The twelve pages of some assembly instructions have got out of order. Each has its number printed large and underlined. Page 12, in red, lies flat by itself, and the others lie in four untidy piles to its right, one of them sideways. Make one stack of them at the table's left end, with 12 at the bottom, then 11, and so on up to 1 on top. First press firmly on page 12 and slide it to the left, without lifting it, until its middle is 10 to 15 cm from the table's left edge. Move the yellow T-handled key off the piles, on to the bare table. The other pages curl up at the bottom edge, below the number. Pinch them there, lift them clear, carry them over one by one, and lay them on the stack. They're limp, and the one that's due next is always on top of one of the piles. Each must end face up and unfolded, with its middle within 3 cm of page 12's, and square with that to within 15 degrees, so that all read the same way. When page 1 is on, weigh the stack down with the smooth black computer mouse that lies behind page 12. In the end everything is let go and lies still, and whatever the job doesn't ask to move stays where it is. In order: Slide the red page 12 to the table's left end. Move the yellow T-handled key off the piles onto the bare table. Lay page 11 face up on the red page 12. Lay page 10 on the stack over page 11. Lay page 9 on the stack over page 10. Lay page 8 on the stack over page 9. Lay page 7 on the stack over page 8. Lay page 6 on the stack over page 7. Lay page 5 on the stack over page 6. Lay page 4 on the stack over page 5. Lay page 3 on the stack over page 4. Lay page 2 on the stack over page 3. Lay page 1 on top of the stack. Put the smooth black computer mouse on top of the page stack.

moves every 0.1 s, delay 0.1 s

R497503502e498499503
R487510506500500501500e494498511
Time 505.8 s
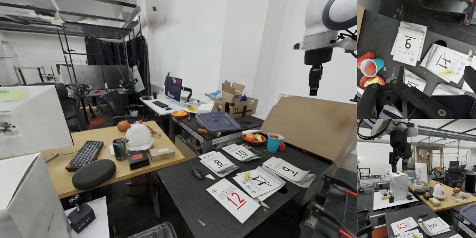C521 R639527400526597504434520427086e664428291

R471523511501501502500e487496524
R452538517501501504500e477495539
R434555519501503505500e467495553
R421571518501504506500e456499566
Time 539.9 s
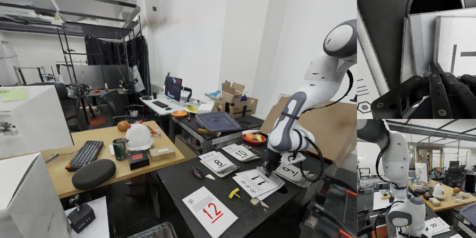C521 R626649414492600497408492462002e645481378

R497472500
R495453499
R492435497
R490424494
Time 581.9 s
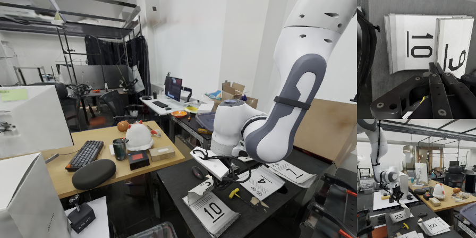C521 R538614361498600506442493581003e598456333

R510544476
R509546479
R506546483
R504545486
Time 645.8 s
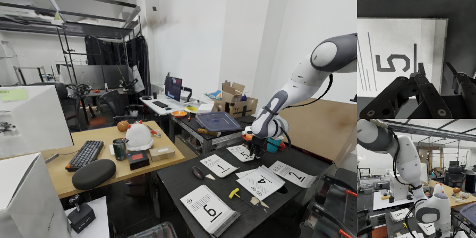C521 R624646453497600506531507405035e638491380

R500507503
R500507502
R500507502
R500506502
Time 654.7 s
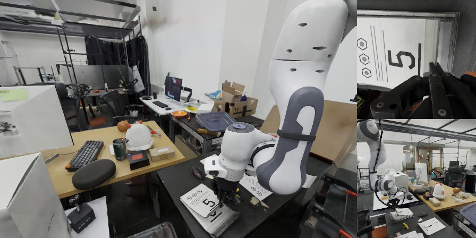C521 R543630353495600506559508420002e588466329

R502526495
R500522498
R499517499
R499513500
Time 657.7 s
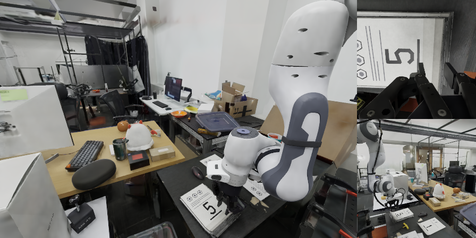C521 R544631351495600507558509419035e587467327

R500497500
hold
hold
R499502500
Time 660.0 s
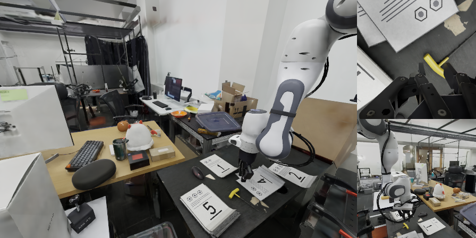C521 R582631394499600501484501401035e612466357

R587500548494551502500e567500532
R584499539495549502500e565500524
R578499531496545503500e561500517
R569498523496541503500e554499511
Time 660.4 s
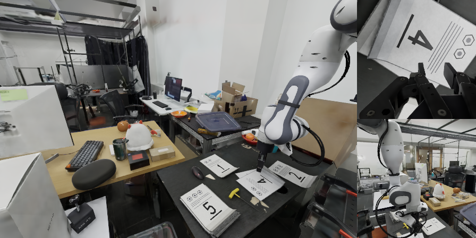C521 R612632409497600497439496421035e633466368

R556498516496535502500e545499506
R541498510497528502500e534499503
R524498506498520501500e520499501
R509498503498513501500e508499500
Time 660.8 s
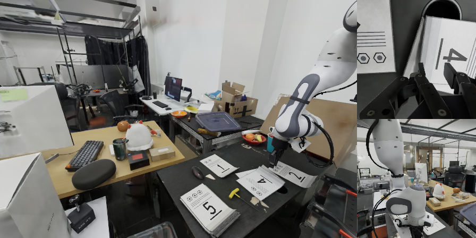C521 R632632415493600496417492444035e648466371

R499498501499508500500
R494498500499505500500
R494498500499504500500
R496498500499504499500
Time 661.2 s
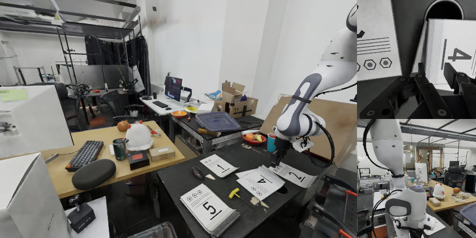C521 R633631415492600496414491449035e650466371

R498499501499504499500
R499499501499503499500
hold
R501499501
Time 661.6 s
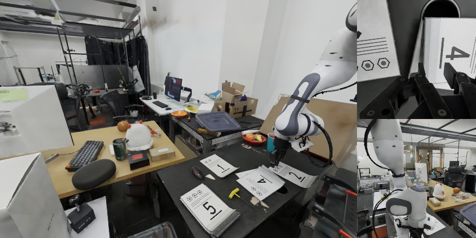C521 R632631415492600495413490452035e650466371

R503499500
R503499500
R503499500
hold
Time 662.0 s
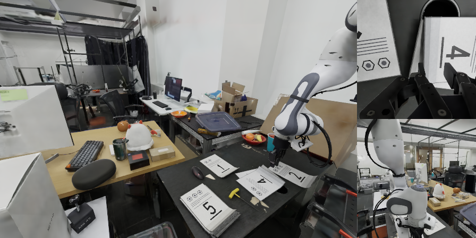C521 R632631415492600495413491452035e649466371

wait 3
R498512500
R496524502
R496524502
R496531503
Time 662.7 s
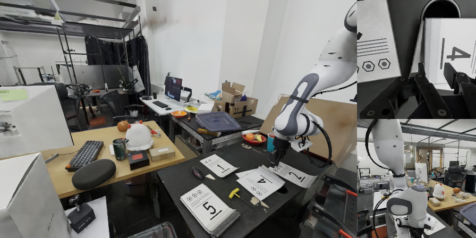C521 R632632415493600495413491452035e649467371

R496534504
R497531506
R497528506
R498525506
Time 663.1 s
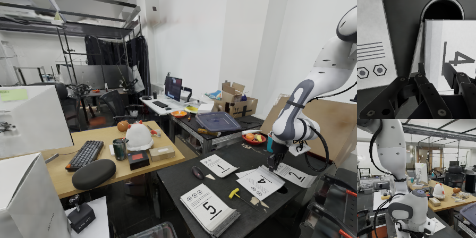C521 R631638414493600493413490452035e648472374

R498523506503501501500
R498522506503500501500
R498518505
R498517504
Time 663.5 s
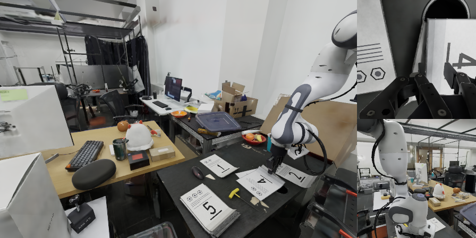C521 R631643414493600493413490452035e647476376

R498517503
R498515504
R498515503
R498515503
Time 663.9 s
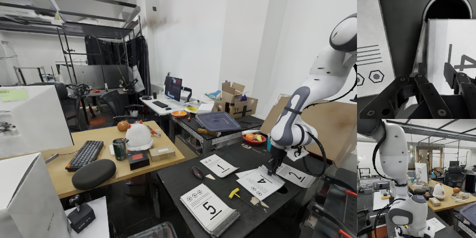C521 R631645414493600493413490452035e647478376

R498515503
R498514503
R498513504
R499512504
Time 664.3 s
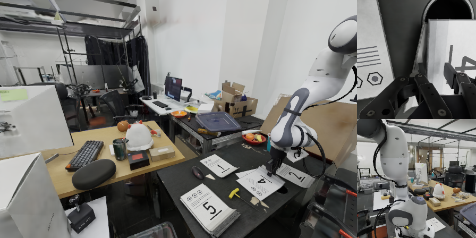C521 R631646414492599493413490452035e647479377

R499511504
R499510504
R499510503502500500465
R499509503502500500465
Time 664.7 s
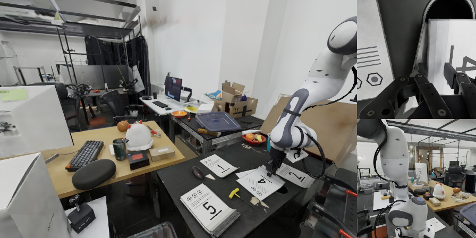C521 R631647414492600494413490452033e647480377

R499508502502500500468
R499506502501500500478
R499504501501500500488
R500501501
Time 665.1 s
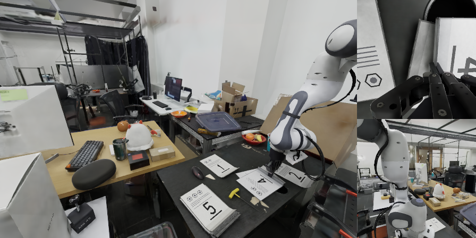C521 R631649415492600495413491452002e647482378

hold
hold
hold
hold
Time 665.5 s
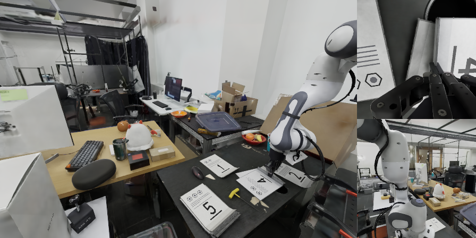C521 R631649415492600496413491452002e647482378

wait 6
R499484499
R497468498
R495446496
R493428492
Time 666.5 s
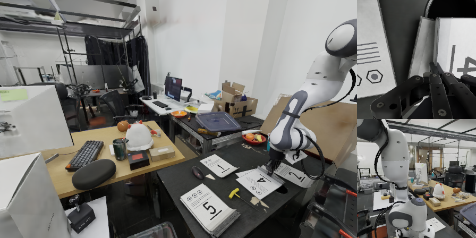C521 R630647416492600497413492452002e646479377

R490417487
R488412482
R490433481497500501498
R490434478497500501498
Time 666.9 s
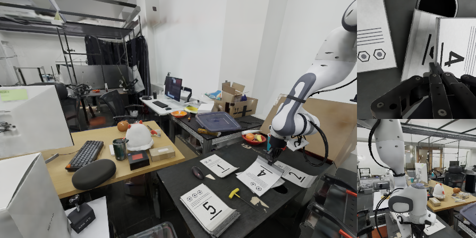C521 R627628417493600498413493452002e646464369

R489434477497501501498
R487430477497502501498
R485426478497504500498
R483432478498512500498
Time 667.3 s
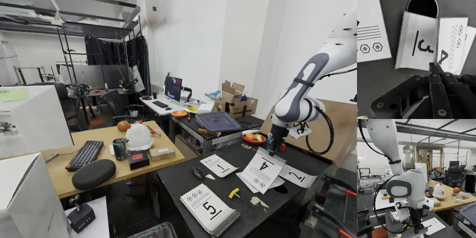C521 R624611415493600498412492453002e645451358

R480440477498519499498
R473453475498524500498
R468462474498526499498
R464473475498525499498
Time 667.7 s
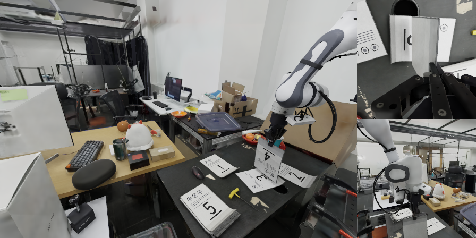C521 R617596412493600499405493470002e643441345

R461480476498524499498
R460486477498523500498
R460490478498523500498
R473492483498517500498
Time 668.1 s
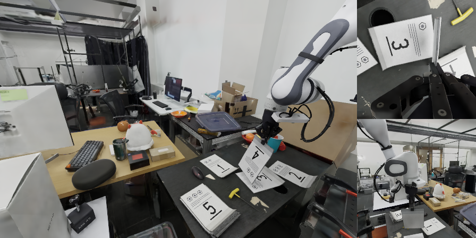C521 R603591407493600500400493494002e639438340

R472493485499518500498
R470494486499519500498
R463494486500522500498
R458494486500522500498
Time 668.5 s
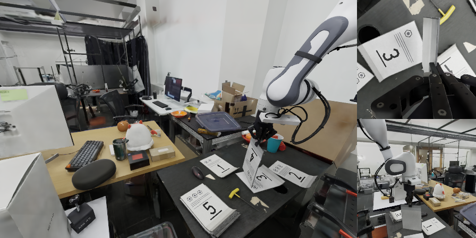C521 R593591402493600501401493514002e635438338

R456495487500523500498
R456496489500523500498
R457498490500523499498
R457500491500522499498
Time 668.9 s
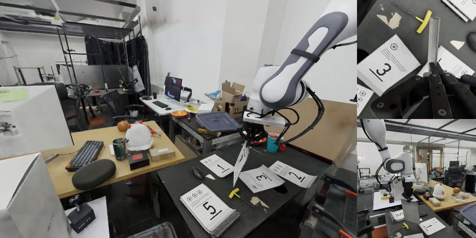C521 R578589397493600503407493537002e629438335

R457502491500522499498
R456502491500523499498
R456502492500523500498
R456502491500523500498
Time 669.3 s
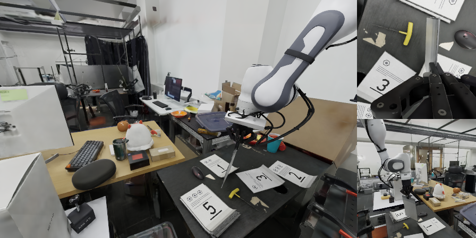C521 R564588393493600505419492558002e623439333

R457503491500523499498
R457504491499522499498
R457505491499517499498
R456506491499512498498
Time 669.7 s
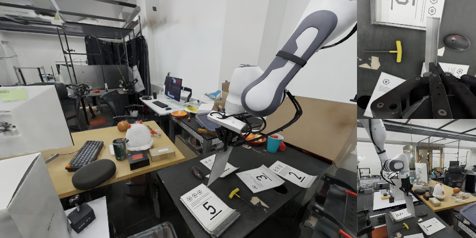C521 R550588389493599508435489575002e616442331

R464506494499508498498
R464506494499505497498
R463507494498503497498
R460508493498501497498
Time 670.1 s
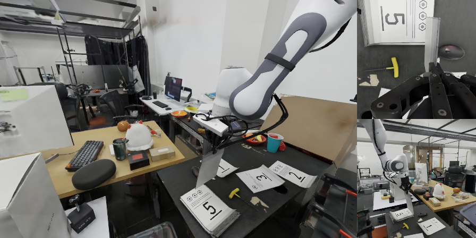C521 R537589385493599508441489580002e609445329

R462514486
R465520479
R478518482
R495522480
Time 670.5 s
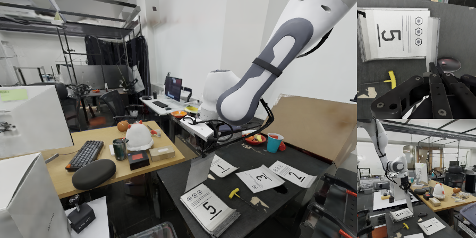C521 R526592380493599508442490581002e603449329

R510525479
R519528476
R524531472
R526534470
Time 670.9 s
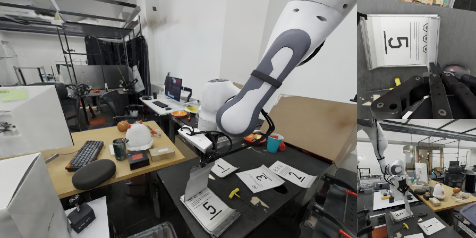C521 R526600374495600507442491581002e599452328

R526536469
R524534471
R523535472
R523535473
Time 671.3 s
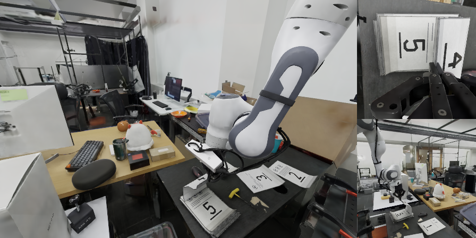C521 R533610365495600507442491581002e596455326

R523536473
R521538475
R519540477
R515540480
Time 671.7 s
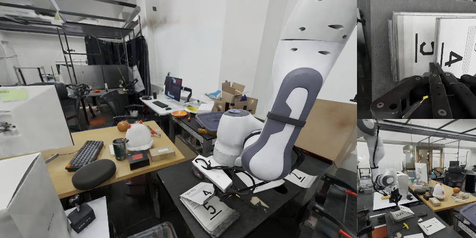C521 R539621358495600508441491580002e591460326

R513540482
R509536485
R506533487
R502527490
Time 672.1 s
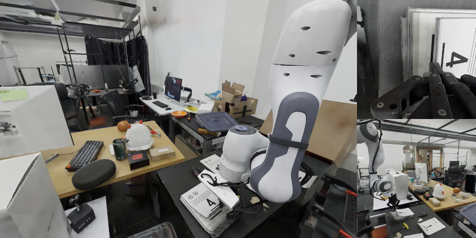C521 R543632354495600508441491580002e586468326

R499523492
R498518493
R498515494
R498511494
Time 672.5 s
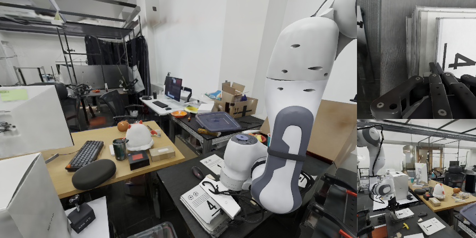C521 R544638352495600508441491580002e583473327

R498509495
R498506495499501500533
R498504495499501500533
R498503495499501500530
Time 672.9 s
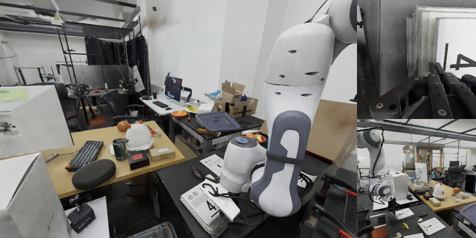C521 R544640352495600508441491580010e582475327

R498503495498501500521
R499503496498501500511
R499502496
R500502497
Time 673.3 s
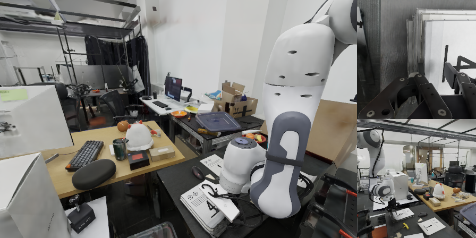C521 R544640352495600508442491581035e582475326

hold
hold
hold
hold
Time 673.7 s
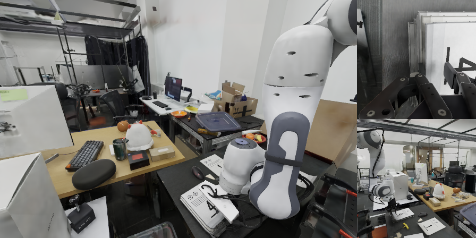C521 R544641351495600507442491581035e582476327

hold
hold
R500477499
R500455499
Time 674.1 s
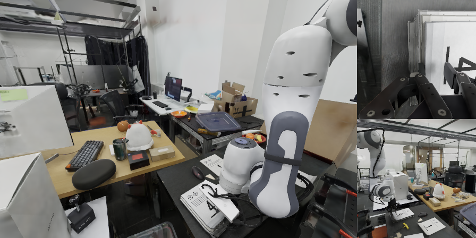C521 R544641351495600507442492581035e583475328

R501456499
R504463498
R508476496
R510486496
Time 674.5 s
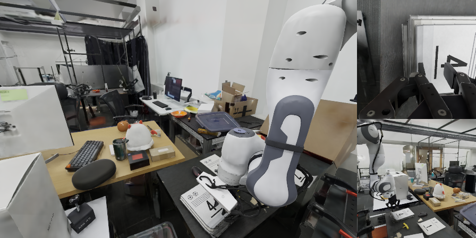C521 R541632352494600506442492581035e586469327

R510492496
R508493497
R506493498
R503494501
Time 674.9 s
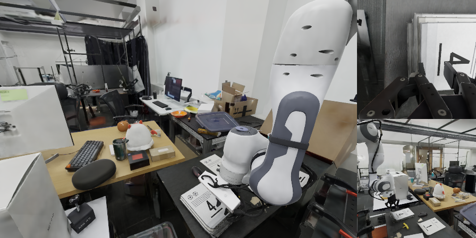C521 R543631351495600506441493581035e587467326

R502495502
R501498502
R500500502
hold
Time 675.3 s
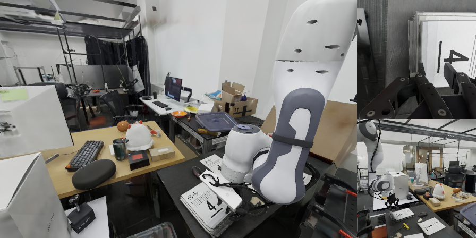C521 R544629351495600507441492581035e587465325

R499502501
R499502500
R499502500
R499502500
R499502500
R499502500
R499502500
R499502500
R499502501e499502500
R501502504500499500500e500502502
R503502509500497500500e501502506
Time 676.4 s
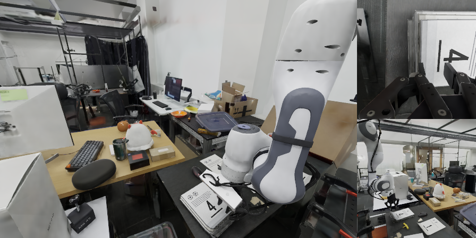C521 R544629351495600507442492581035e587465325

R506503515500494499500e503502512
R510503523500492499500e506502518
R515503530499490499500e509502525
R519503536499488499500e512502530
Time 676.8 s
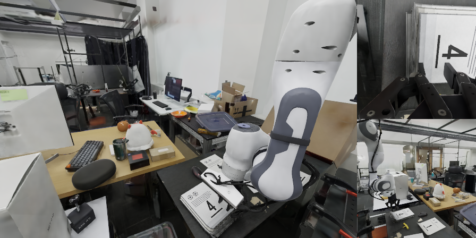C521 R546629355496600507438492578035e588465327

R521504538498486498500e515502534
R523504539498485498500e518503536
R525504539497483499500e521503538
R528504541497481499500e524503540
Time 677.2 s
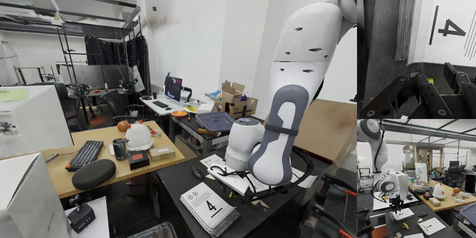C521 R554630367498600507429494570035e592465335

R531504542497480500500e527503541
R534504543497479500500e530503541
R537504543497478500500e533503541
R540504543496478500500e537503541
